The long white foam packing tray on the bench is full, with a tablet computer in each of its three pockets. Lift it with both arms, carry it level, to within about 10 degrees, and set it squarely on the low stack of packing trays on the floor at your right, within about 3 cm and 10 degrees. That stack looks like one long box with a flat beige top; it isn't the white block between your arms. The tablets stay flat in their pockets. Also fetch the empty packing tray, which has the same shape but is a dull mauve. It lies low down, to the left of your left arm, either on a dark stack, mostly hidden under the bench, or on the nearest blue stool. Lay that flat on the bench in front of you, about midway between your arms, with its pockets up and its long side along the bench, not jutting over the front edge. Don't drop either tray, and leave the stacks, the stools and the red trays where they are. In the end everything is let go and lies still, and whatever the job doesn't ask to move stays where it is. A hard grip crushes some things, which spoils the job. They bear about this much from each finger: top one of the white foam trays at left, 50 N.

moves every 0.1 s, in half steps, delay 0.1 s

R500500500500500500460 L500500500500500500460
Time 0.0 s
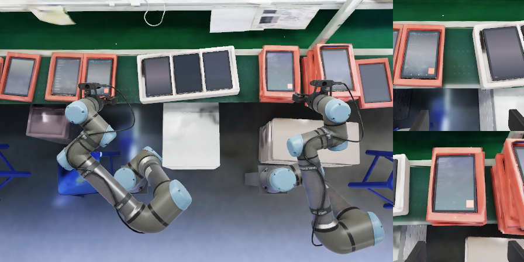C580 R619807345499588548600501499088 L390810342501589546600499501088

R500500500500500500460 L500500500500500500460
R500500500500500500460 L500500500500500500460
R500500500500500500460 L500500500500500500460
R500500500500500500472 L500500500500500500474
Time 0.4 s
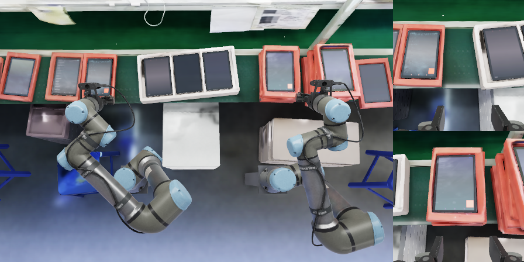C580 R619807345499588548600501499047 L390810342501589546600499501047

R500500500500500500479 L500500500500500500483
R500500500500500500492 L500500500500500500493
hold
hold
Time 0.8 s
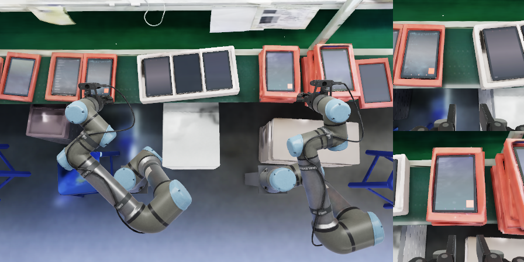C580 R619807345499588548600501499026 L390810342501589546600499501030

L498504508
L491516527497500495500
L484538558494500490500
L480562588491498487500
L484586612491498485500
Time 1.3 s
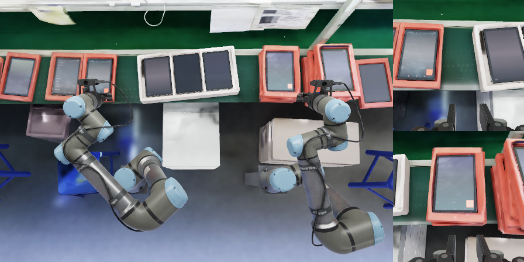C580 R619807345499588548600501499026 L387816351505590543600494501030

L495614627487498484500
L509642636486498482500
L528664637482498483500
L544680629482498483500
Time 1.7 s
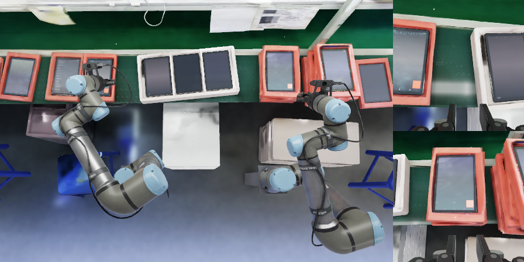C580 R619807345499588548600501499026 L387836372513592537599485503030

L560688614481498485500
L571686594483498487500
L577678573482498489500
L572656549485498492500
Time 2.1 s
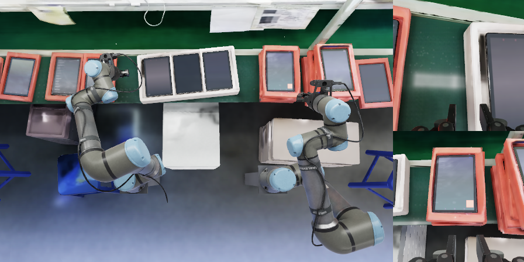C580 R619807345499588548600501499026 L398870392521594526597476507030

L558622533489498495500
L539576518492498498500
L517534506
L503506503
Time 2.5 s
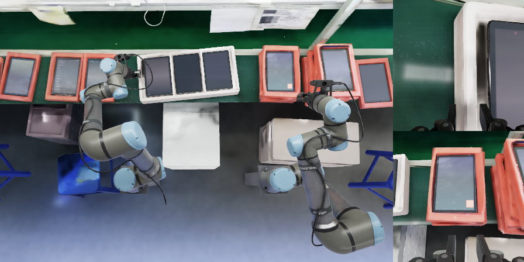C580 R619807345499588548600501499026 L408890397524595519596474510030

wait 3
R496502507
R485508525496498501500
R466518553494498500500
R446528583489496501500
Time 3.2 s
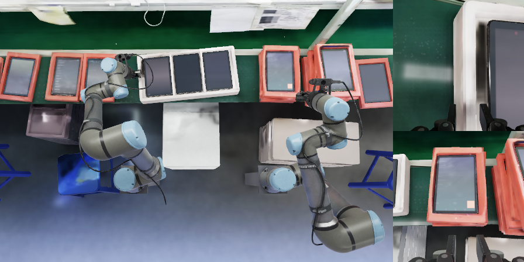C580 R617809348499589546600501500026 L408890397523595519596474510030

R428544606487496501500
R415562625484494500500
R398582635482494500500
R386604643480494499500
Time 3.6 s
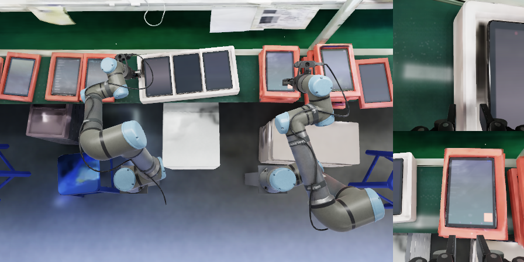C580 R605817367498592539600501503026 L408890397523595519596474510030

R376626640479494501500
R372646633480494499500
R370662622480494499500
R372674606478496497500
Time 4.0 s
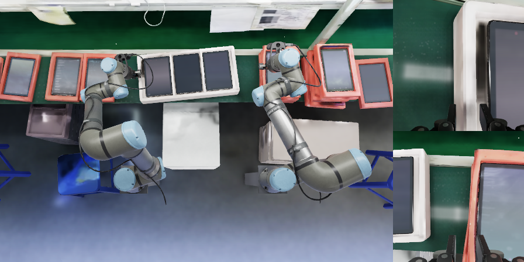C580 R579845394497597525600501507026 L408890397523595519596474510030

R381678590480496497500
R392674570482496498500
R406660553484496498500
R425638537486496497500
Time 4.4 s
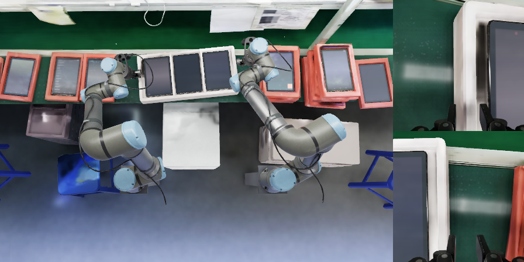C580 R559877408498599513600501509026 L408890397523595519596474510030

R445606523490498498500
R466568512
R484530504
R493508502
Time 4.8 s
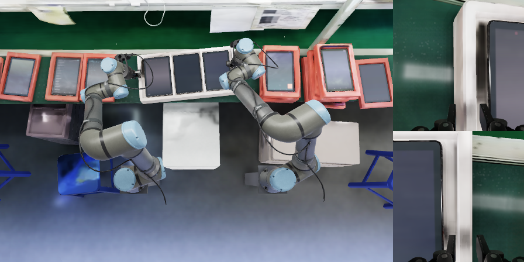C580 R552891411499600509600500510026 L408890397523595519596474510030

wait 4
R500500500 L502502500
R500502500 L502504500
L502506500
R502504500 L504506501
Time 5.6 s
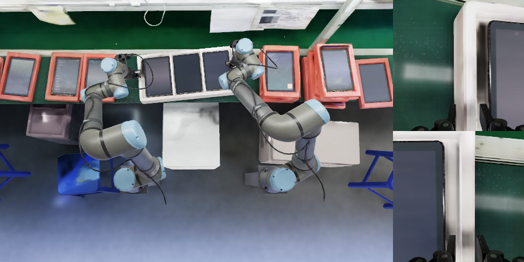C580 R552891411499600509600500510026 L408891398523595520596474510030

R504504499 L504508499
R504504499 L504506499
R504504499 L502506499
R502504500 L504506499
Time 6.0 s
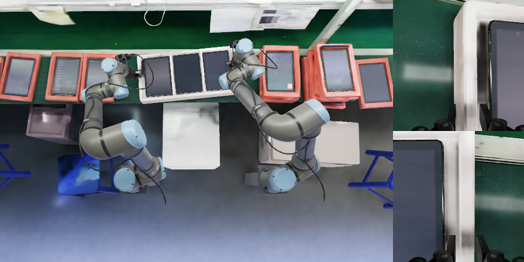C580 R552892411499600509600500510026 L408891398523595520596474510030

R504504501 L504508499
R504504499 L504508499
R504504499 L504508499
R502504499 L504506499
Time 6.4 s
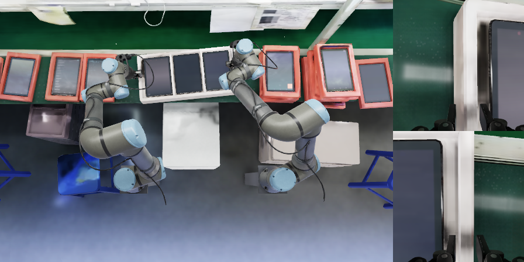C580 R552893411499600509600500510026 L409893398523595520596474510030

R502504500 L504506499
R502506500 L502506499
R502506500 L502506499
R502506500 L502506499
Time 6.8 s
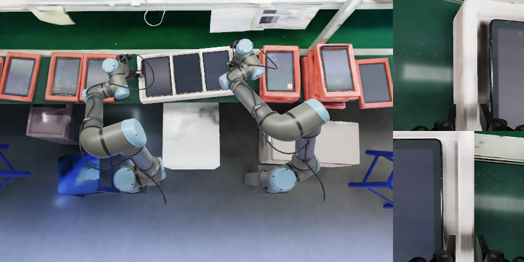C580 R552893411499600509600500510026 L409893398523595520596474510030

R502506500 L504506499
R502506500 L504508499
R502506500 L504508499
R504508501 L502508499
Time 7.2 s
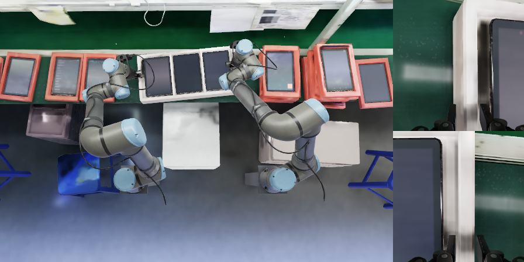C580 R552894412499600509600500510026 L409894398523595520596474510030

R504508501 L504506499
R502508499 L504506499
R502506499 L504506499
R502506500 L502508499
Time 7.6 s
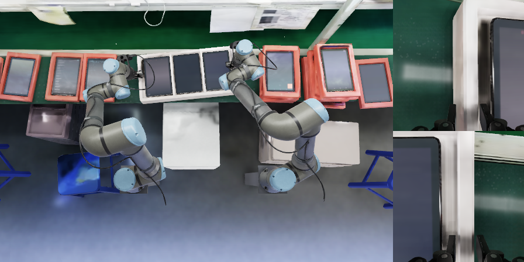C580 R552895412499600509600500510026 L409895399523595520596474510030

R502506500 L504508499
R502506500 L504508499
R502504500 L504504499
R502504500 L502504499
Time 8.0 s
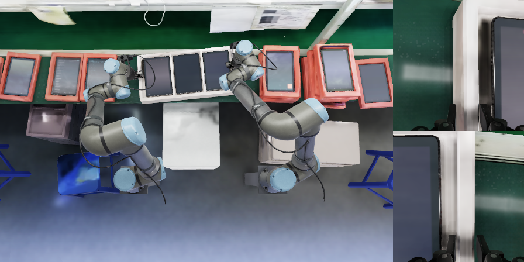C580 R552896412499600509600500510026 L410896399523595520596474510030

R502504500 L502504499
R502504500 L502506499
R502504500 L502504500
R500506500 L502504500
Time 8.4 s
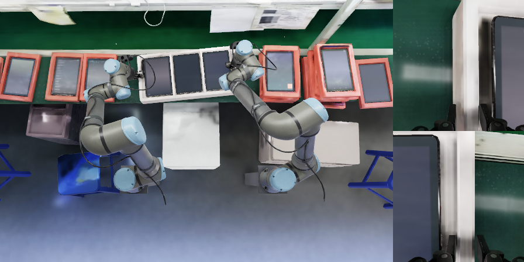C580 R553896412499600509600500510026 L410897399523595520596474510030

R500506500 L502504500
R500506500
R500504500 L502504500
R500504500 L502504500
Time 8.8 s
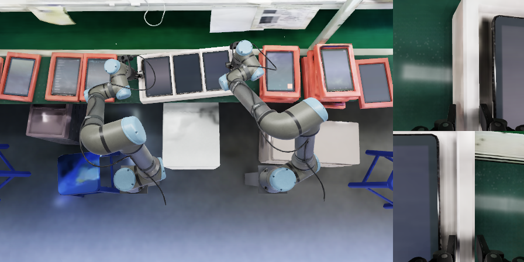C580 R553897412499600509600500510026 L410897399523595520596474510030

R500504500 L502506500
R500500500 L500500500
hold
L500498498
hold
R500498500 L500500498
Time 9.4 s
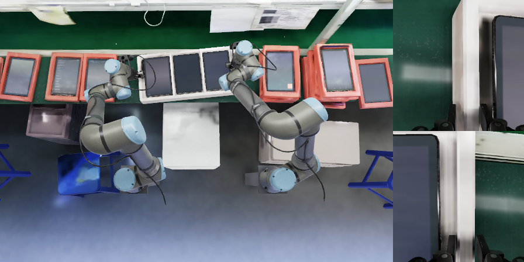C580 R553897412499600509600500510026 L410898399523595519596474510030

R498496500 L500502500
hold
L500504500
L502504500
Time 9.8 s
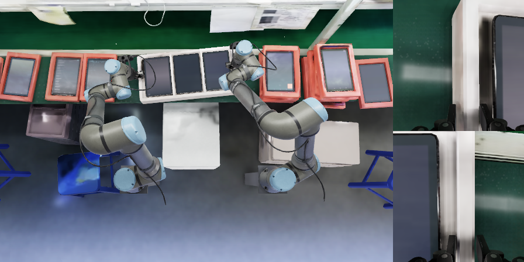C580 R553897412499600509600500510026 L410898399523595520596474510030

R500500500 L500500500
hold
L500498498
L500496500
L500496502
L500496502
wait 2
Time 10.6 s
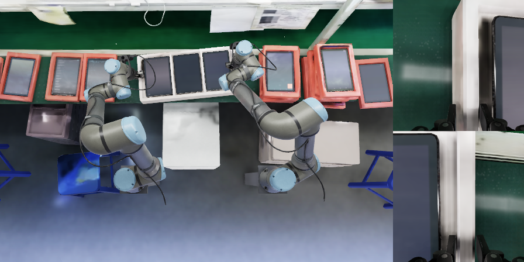C580 R553897412499600509600500510026 L410897399523595519596474510030

hold
R500498502 L500496500
R500496502 L500494500
R500496502 L500494500
L500496502
R500498500500500500474 L500498502500500500471
R500498500500500500474 L500498502500500500471
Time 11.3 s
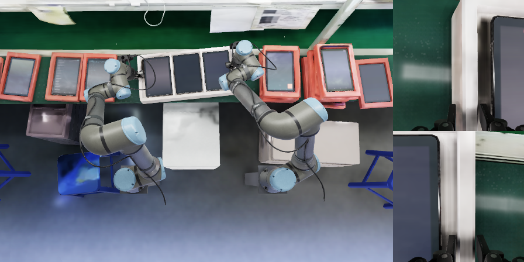C580 R552897412499600509600500510025 L410896399523595519596474510029

R500498500500500500475 L500500500500500500472
R500500500500500500481 L500500500500500500480
R500500500500500500481 L500500500500500500480
R500500500500500500481 L500500500500500500480
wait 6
R500498500 L500500500
L500498500
R500490500 L500490500
R500482500 L500482500
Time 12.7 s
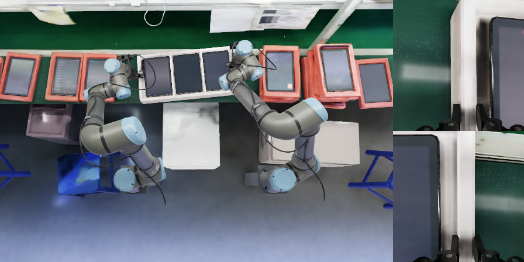C580 R552897412499600508599500510019 L410896399524595519596474510021

R500464502 L500464502
R500454502 L499454504
R500450502 L499450504
R500454502 L500454502
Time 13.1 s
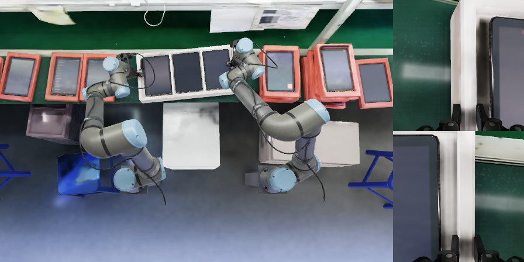C580 R552891412499600508599500510019 L410891399524595519596474510021

R500472502 L500470502
R500486502 L500484502
hold
hold
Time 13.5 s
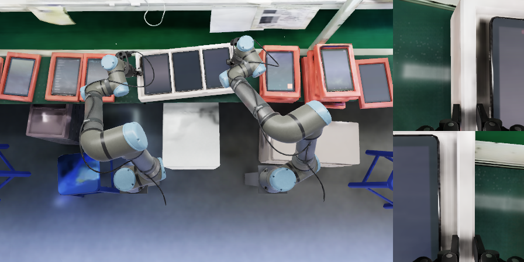C580 R552886412499600508599500510019 L410886399524595519596474510021

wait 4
R500508500 L500508502
R500516500 L500516500
R500522500 L500522500
R500524498 L501524496
R500524498 L500522498
R500522498 L500520498
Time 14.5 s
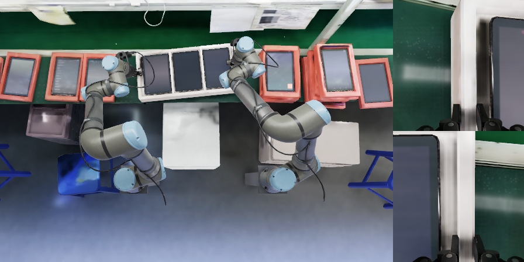C580 R552889412499600509600500510019 L410889399524595520596474510021

R500518498 L500514498
R500516498 L500514498
R500516498 L500514498
R500518498 L500516498
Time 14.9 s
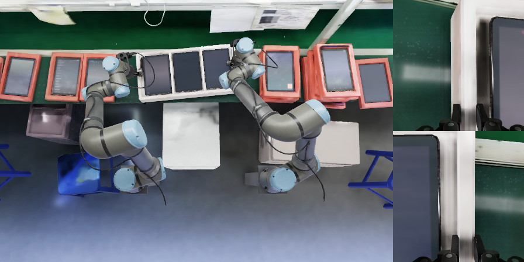C580 R552891412499600509600500510019 L410891399524595520596474510021

R500516498 L500514498
R500516498 L501514496
R500514498 L501512496
R500514498 L501512496
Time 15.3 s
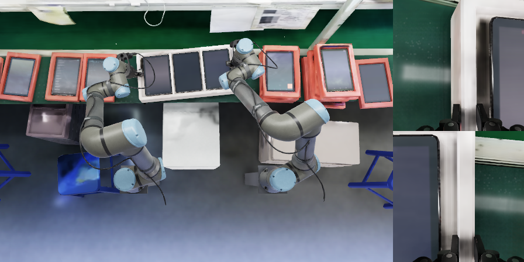C580 R552893412499600509600500510019 L410892399523595520596474510021

R500512498 L500512498
R500512498 L500512498
R500512498 L500512498
R500512498 L500510498
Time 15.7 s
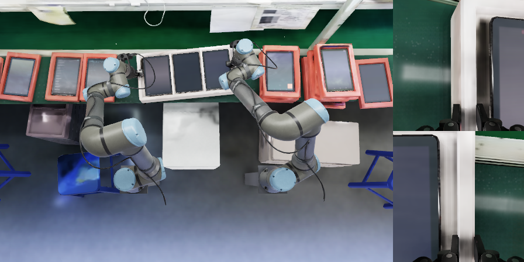C580 R552894412499600509600500510019 L410894399524595520596474510021

R500512498 L500510498
R500512498 L501510496
R500512498 L501510496
R500512498 L501510496
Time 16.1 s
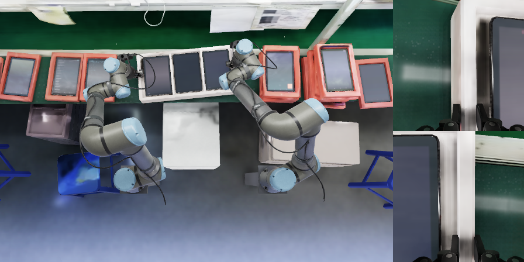C580 R552894412499600509600500510019 L410894399523595520596474510021

R500512498 L500510498
R500512498 L500510498
R500510498 L500510498
R501510496 L500508498
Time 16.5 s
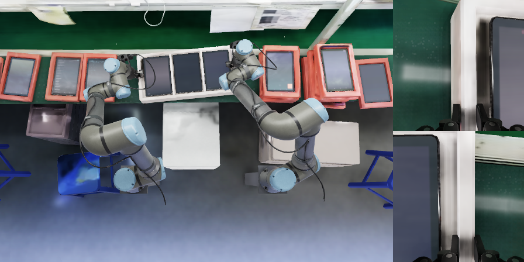C580 R552895412499600509600500510019 L410895399523595520596474510021

R501508496 L500508498500500500514
R500506498 L500506498500500500506
R500504498 L500504498500500500506
R500504498 L501506496
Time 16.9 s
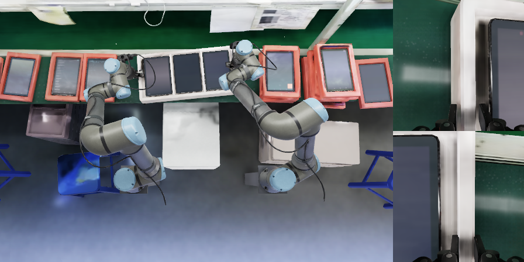C580 R552896412499600509600500510019 L410896400523595520596474510028

L501506496
L501504496
L500502498
hold
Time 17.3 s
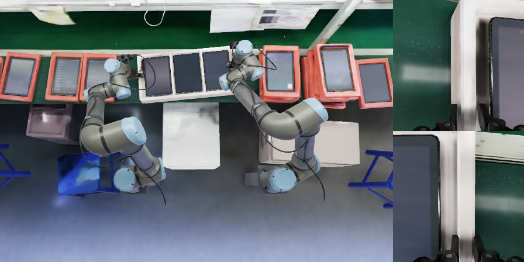C580 R552896412499600509600500510019 L410896399524595520596474510027

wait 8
L498502500
L496502499
L498504500
L500504500
L502504500
hold
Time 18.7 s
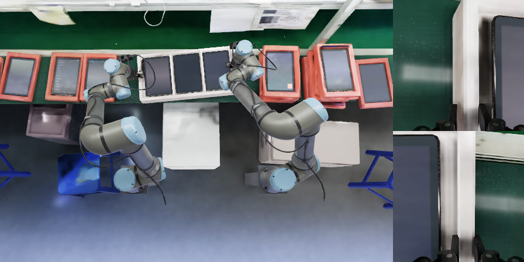C580 R552896412499600509600500510019 L410897399524595520596474510027

L502502500
L502504500
L502504500
L502504500
L502504500
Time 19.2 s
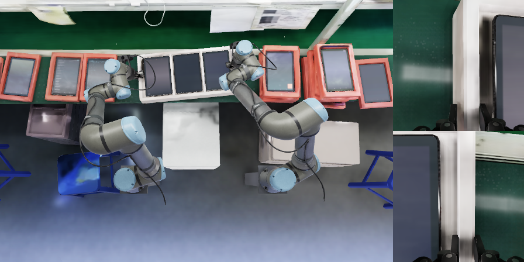C580 R552896412499600509600500510019 L410897399524595520596474510027

L501504502
L500500500
hold
L500498498
L500496500
L500496500
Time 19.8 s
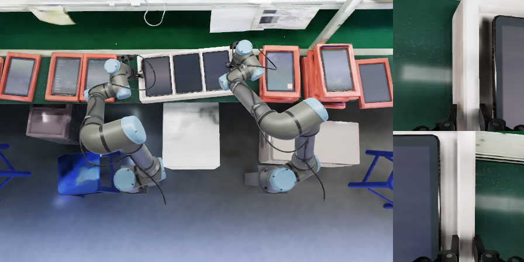C580 R552897412499600509600500510019 L410897399524595520596474510027

L500496502
L500496502
L500496502
hold
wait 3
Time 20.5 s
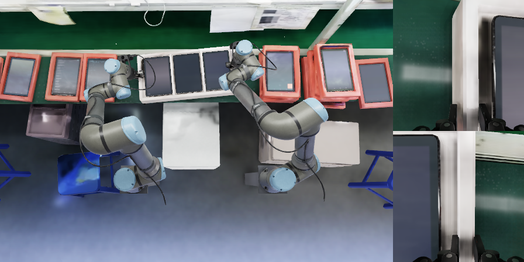C580 R552897412499600509600500510019 L410897399524595520596474510027

L502498499
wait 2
L500500498500500500473
L500500498500500500473
L500500500500500500475
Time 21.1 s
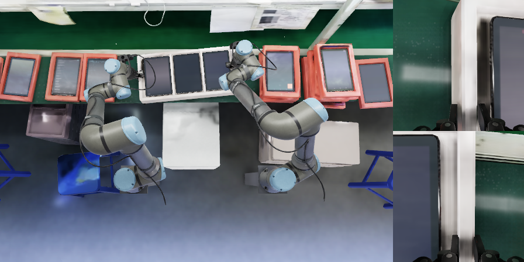C580 R552897412499600509600500510019 L410896399524595520596474510021

L500502500500500500480
L500502500500500500480
L500502500500500500480
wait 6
L500500500
R500498500
R500490500 L500492500
R500482500 L500484500
R500464502 L500466500
R500452502 L499452504
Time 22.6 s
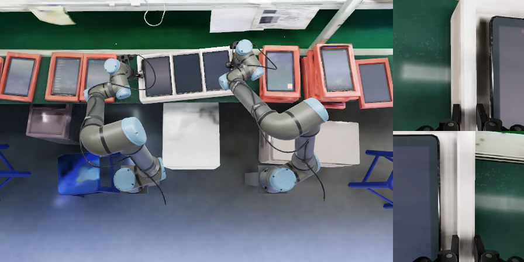C580 R553895412499600508600500510019 L410895399524595519596474510021

R500448502 L499448504
R500452502 L499452504
R500468502 L499468504
R500482502 L499484504
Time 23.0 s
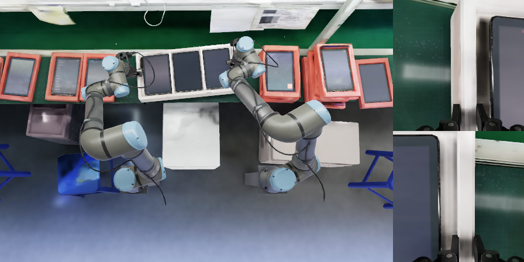C580 R552887412499600508600500510019 L410888399524595519596474510021

R500494500 L500496502
R500496500 L500496502
R500496500 L499496504
L501496502
L501496502
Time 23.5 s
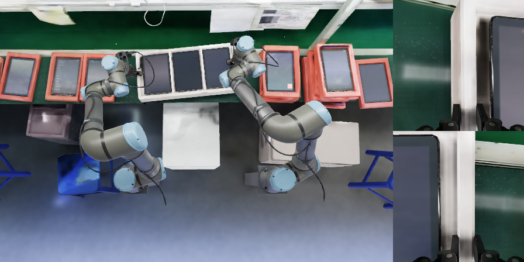C580 R552886412499600509600500510019 L410886399523595520596474510021

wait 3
R500508500 L500508502
R500516500 L500516502
R500522500 L500522500
R500524500 L501524496
R500522500 L500522498
R500520500 L500520498
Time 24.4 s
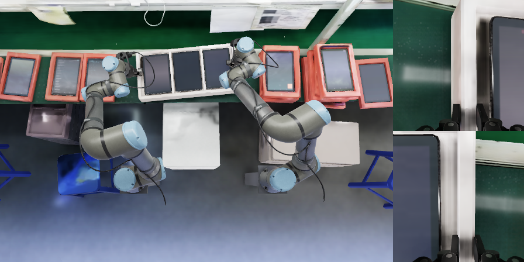C580 R552889412499600509600500510019 L410889400523595520596474510021

R500514500 L500514498
R500512500 L501514496
R500514500 L501514496
R500516500 L501516496
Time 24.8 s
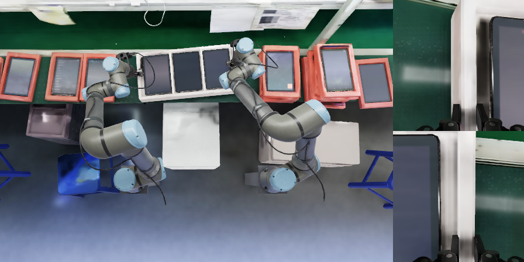C580 R552891412499600509600500510019 L410891400523595521596474510021

R500514500 L500516498
R500514500 L500514498
R500512500 L500514498
R500512500 L501512496
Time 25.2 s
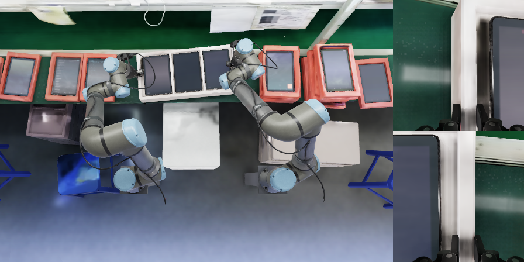C580 R552893412499600509600500510019 L410893400523595520596474510021

R500512500 L501512496
R500512500 L501510496
R500510500 L501512496
R500508500 L501510496
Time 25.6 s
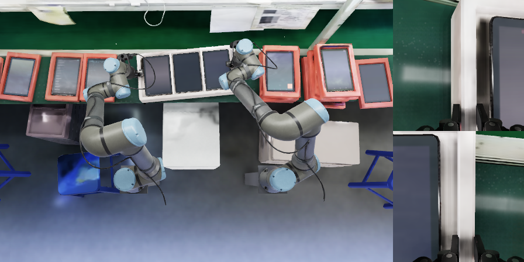C580 R552894412499600509600500510019 L410894400523595520596474510021

R500508500 L501510496
R500510500 L500510498
R500510500 L500512498
R500508500 L500510498
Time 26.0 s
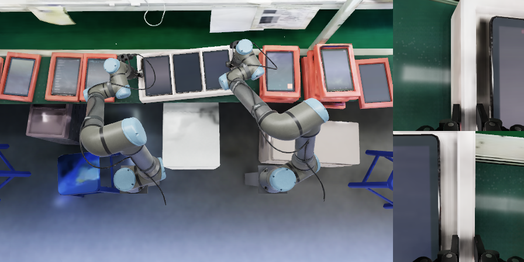C580 R552895412499600509600500510019 L410895400523595520596474510021

R500508500 L501510496
R500508498 L501510496
R500508498 L501510496
R500506500 L500508498
